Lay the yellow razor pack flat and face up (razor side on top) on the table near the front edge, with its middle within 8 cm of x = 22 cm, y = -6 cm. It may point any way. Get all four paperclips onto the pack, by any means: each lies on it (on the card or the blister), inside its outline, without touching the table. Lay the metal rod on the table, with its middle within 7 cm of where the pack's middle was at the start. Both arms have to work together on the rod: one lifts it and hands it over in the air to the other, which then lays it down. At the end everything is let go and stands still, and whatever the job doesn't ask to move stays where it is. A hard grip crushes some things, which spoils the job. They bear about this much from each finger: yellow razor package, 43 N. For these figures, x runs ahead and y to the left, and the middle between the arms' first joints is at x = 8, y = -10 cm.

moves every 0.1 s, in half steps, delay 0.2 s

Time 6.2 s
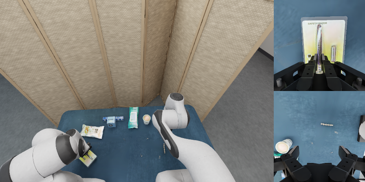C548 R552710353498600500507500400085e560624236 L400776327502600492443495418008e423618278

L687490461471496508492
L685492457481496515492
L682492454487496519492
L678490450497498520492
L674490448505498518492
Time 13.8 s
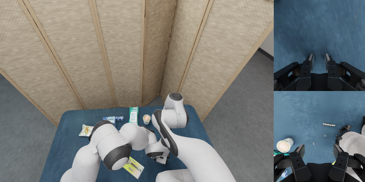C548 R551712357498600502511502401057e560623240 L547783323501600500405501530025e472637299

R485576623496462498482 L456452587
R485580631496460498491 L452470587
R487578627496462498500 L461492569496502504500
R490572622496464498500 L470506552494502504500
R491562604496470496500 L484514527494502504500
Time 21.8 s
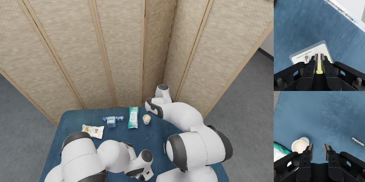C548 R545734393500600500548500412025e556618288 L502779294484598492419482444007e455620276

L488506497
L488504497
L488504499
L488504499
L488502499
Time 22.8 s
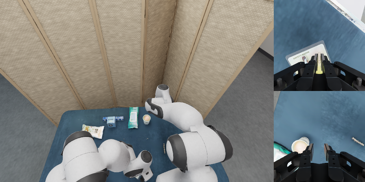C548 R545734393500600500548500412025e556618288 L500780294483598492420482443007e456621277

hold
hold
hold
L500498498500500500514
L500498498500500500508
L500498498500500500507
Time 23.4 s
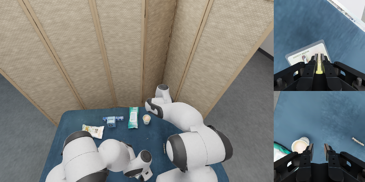C548 R545734393500600500548500412025e556618288 L500780294483598492420482442007e456621277

hold
hold
hold
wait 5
L500484502
L500468502
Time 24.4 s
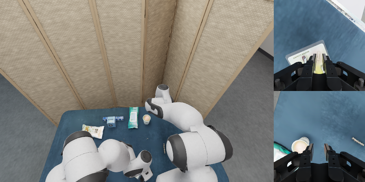C548 R545734393500600500548500412025e556618288 L500780294484598492420482443015e456621277

L504456522502498496510
L507446543504498494510
L513452573505496492507
L518462593505496490500
L524480614505494488500
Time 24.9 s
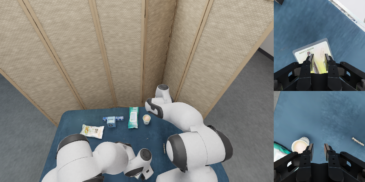C548 R545734393500600500548500412025e556618288 L502775297487599494422486440025e452619273

L531494624505494488500
L536516623505494488500
L538536613503496488500
L532558584501498490500
L528574560499498492500
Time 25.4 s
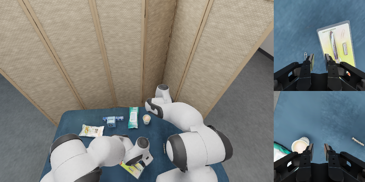C548 R545734393500600500548500412025e556618288 L506770317496600500425497434025e450619275

L520576535
L517570519
L513556511
L513544509
L513532509
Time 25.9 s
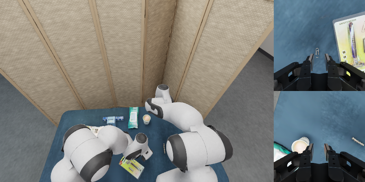C548 R545734393500600500548500412025e556618288 L508777326501600500426501432025e455623287

L511528509
L509524509
L509524509
L507524509
L507526509
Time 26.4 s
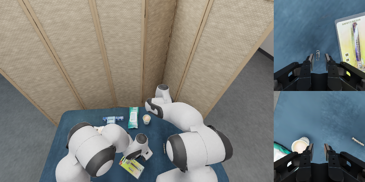C548 R545734393500600500548500412025e556618288 L509781326501600500426500432025e458626291

L508524507
L510522507
L510520507
L509518509
L507518509
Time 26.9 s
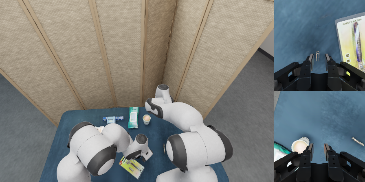C548 R545734393500600500548500412025e556618288 L509782326501600500426500432025e458626292

L507518509
L506516506
L506512504
L504506502
hold
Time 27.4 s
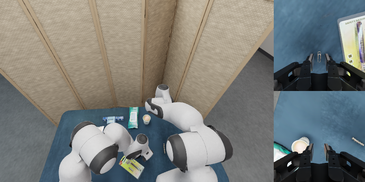C548 R545734393500600500548500412025e556618288 L510784326501600500426500433025e460627293

hold
hold
L500502500500500500475
L500502500500500500475
L500502500500500500478
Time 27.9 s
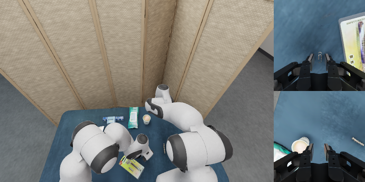C548 R545734393500600500548500412025e556618288 L510784327500600500426500433023e460628294

L496504496500500500488
L496504496500500500493
L496504496500500500493
L496504496500500500493
L496504496
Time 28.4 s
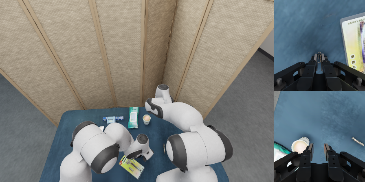C548 R545734393500600500548500412025e556618288 L510784327501600500426501433007e460628294

L496504496
L496504496
L496504496
L496502496
L496502496
L496502496
L496500496
L496488496
L496478496
L490458495496512500493
L482438493494522500493
L455424485492536501493
L427418481490544503493
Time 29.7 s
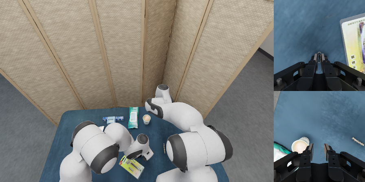C548 R545734393500600500548500412025e556618288 L511783327501600500425501434007e459627293

L390428466490556503493
L367442457488562505493
L351460448488566505493
L350472443487568507493
L361484446487564507493
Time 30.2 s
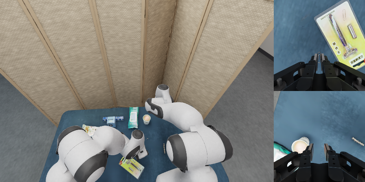C548 R545734393500600500548500412025e556618288 L500775324500600492409497459007e451621284

L375492451489560507493
L398504463492550505493
L414514470492544505493
L439520480494534506493
L459524489496524504493
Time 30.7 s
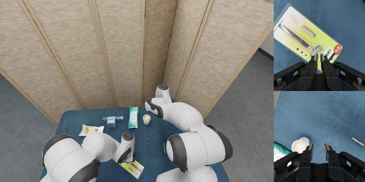C548 R545734393500600500548500412025e556618288 L480776316493599486400492495007e446618276

L474522494498516502493
L482520497498510500493
L484514497
L486510497
L488504499
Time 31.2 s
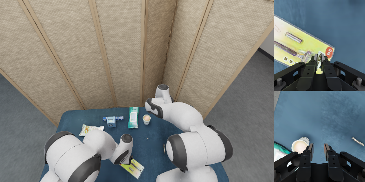C548 R545734393500600500548500412025e556618288 L475779314489598485401490508007e446619279

L488502501
L488498501
L488498503
L488498503
L488498503
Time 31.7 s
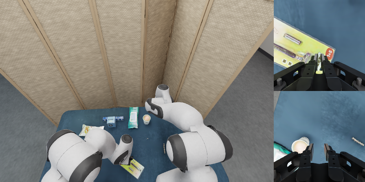C548 R545734393500600500548500412025e556618288 L475781314489598485401490509007e447620281

L490498501
L492498499
L496498496
L498498496
L498496496
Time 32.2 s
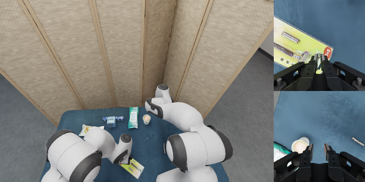C548 R545734393500600500548500412025e556618288 L474781315489598485401490508007e446620282

L498496498
L498496500
L498496502
L498496502
hold
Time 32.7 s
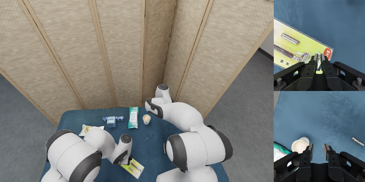C548 R545734393500600500548500412025e556618288 L474781314489598485401490509007e446620281

hold
hold
hold
hold
hold
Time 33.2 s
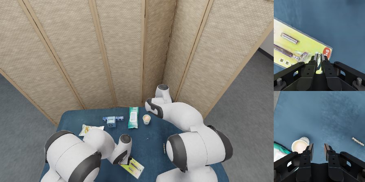C548 R545734393500600500548500412025e556618288 L473780314489598485401490509007e446619281

R493512489 L502500498500498500514
R487522479 L502500498500498500508
R475540462 L502484498500498500507
R468552448 L500466500
R457566433 L487444509502488498510
R447574420 L475426520504478498510
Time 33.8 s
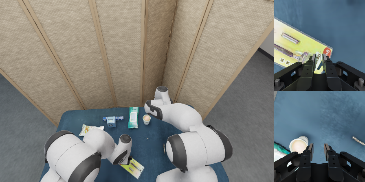C548 R543738391500600500548500412025e556618288 L474780314490598485401491508015e446619279

R438584408 L449418541506468498507
R433592399 L428418557508462499500
R435600401 L402430579512454497500
R438606408 L387440590512448495500
R451608426 L381452592512446495500
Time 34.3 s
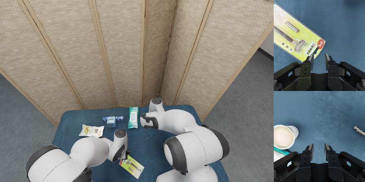C548 R533753376500600500548500413025e553618288 L468769321494599488401493491025e441617265

R462608445 L384460588510446497500
R476600468 L398466581508452499500
R485592485 L412468580508458501500
R490576497 L431474571506464500500
R494560504 L444478562506468502500
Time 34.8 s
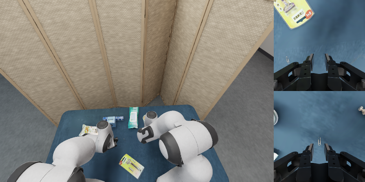C548 R526772363499600500548501412025e550620296 L447760338501600496409499458025e437616259

R495542508 L459486547502476502500
R495528512 L469494536500482502500
R497520516 L480500525498488502500
R497516516 L489504517496492502500
R499514514 L493506512496496502500
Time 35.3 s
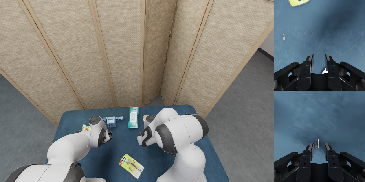C548 R525781361498600500547501412025e547624306 L438756347502600502417502444025e436616260

R499514512 L495506510496496504500
R499514512 L495506510496496504500
R499516512 L495506510496496502500
R499516512 L495506508
R499516512 L498506506
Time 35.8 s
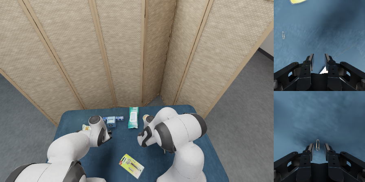C548 R525783362498600500547501412025e547625308 L438756348501600502418502443025e436616261

R497512512
R497510512 L504500498
R497508512 L504498496
R499506512 L504496496
R499506510 L504496496
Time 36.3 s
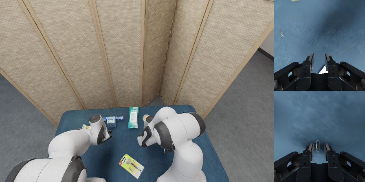C548 R525784362498600500547501412025e546626309 L437757349501600500419501442025e435616264

R499506510 L502496498
R500504506 L500496498
R500504502 L500496498
L500496498
L500496498
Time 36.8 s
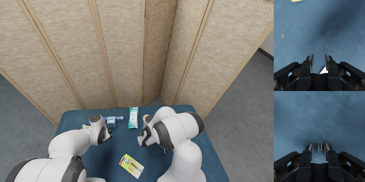C548 R525785363499600500548501412025e545627310 L437757349501600500418501442025e435616264

hold
hold
hold
hold
hold
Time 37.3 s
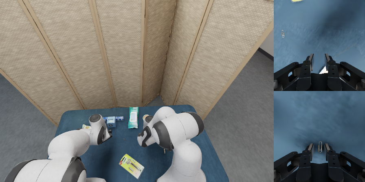C548 R525785363499600500548501412025e545627310 L437757349501600500418501442025e435616263

L500502496
hold
hold
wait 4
R502502500500500500475
R502502500500500500475
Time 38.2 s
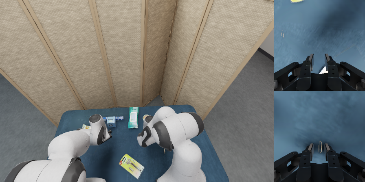C548 R525785363499600500548501412025e545627310 L437757348501600500418501442025e435616263

R502500498498500500479
R502500494498500500489
R502498494498500500493
R502498494498500500493
R502484494498500500493
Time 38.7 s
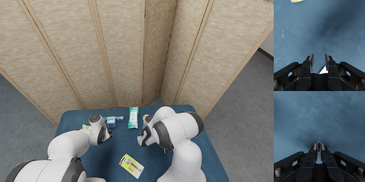C548 R524784364499600501548501412007e545626309 L437757348501600500418501442025e435616263

R502470494
R495448488498494500493
R489426479498490500493
R465416457498482500493
R444414436500478500493
R420432404500472502493
R404450381498470502493
R393468366498468500493
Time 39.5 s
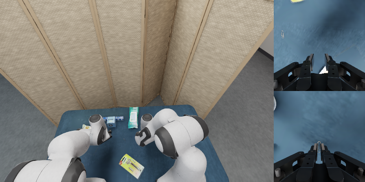C548 R518776361500600501555501416007e546623301 L437757348501600500418501442025e435616263

R389478362498466498493
R393484368498468498493
R398486377498470498493
R415492394500474498493
R426500407500476498493
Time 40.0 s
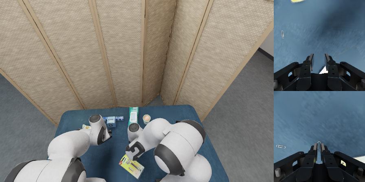C548 R494773340499600500572501431007e542620291 L437757348501600500419501442025e435616263

R445514430500480498493
R458530447500484498493
R474540470498490500493
R487546485
R496540496
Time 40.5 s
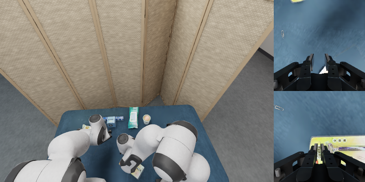C548 R480774324499600501581501442007e537621289 L437757348501600500419501442025e435616263

R500530502
R502520502
R502510500
R502504498
hold
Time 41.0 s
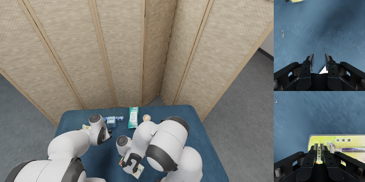C548 R479780323499600499582500443007e533624296 L437757348501600500419501442025e435616263

hold
R502496500
R504496500
R504496500
R504498500
R504498500
R504498500
R504498498
R504498498
R504498498
R504498500
R504496500
R502496500
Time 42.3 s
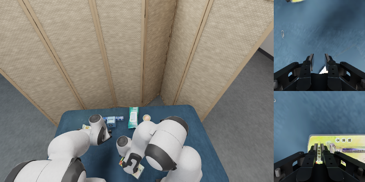C548 R479781322499600499582500443007e532624296 L437757348501600500419501442025e435616263

R502496502
R502496502
hold
hold
hold
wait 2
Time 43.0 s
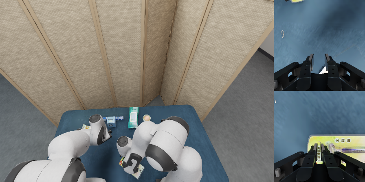C548 R479781322499600500582501443007e533624296 L437757348501600500418501442025e435616263

hold
R498500498500500498514 L516506505
R498500498500500498508 L529512510
R500484498500498498507 L553520518
R504466500 L571526523
R526448506500492500515 L594534533
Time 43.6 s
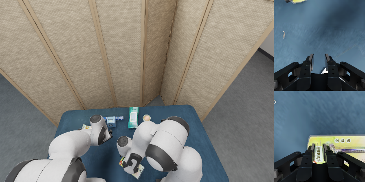C548 R479780322499600500582501443016e533623295 L439757349501600501418501443025e436616264

R551436514500488500515 L609540542
R591440524500480500511 L623550547
R622448533500476498500 L629560551
R648458536500472498500 L615574548
R660466539498470498500 L599584547
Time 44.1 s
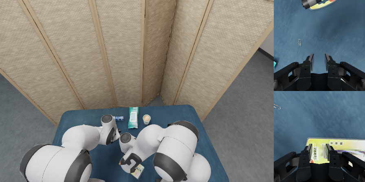C548 R486773325498600498585501448030e539620287 L457763353501600501417502444025e438618275

R666472540492468495500 L565588539496496502500
R666474542484466495500 L542588531496496502500
R661474543484466499500 L518576525498494502500
R659474545484466501500 L502562522500494502500
R655476545490466505500 L497544520
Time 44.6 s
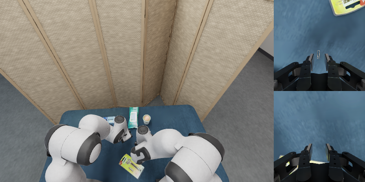C548 R515769333502600494594496465030e550616276 L473776357502600500417501444025e442623294

R652478541493466508500 L495528520
R636480535497470508500 L495518518
R622482529502472506500 L497512518
R599484523504476504500 L495510516
R581486520504478504500 L495510516
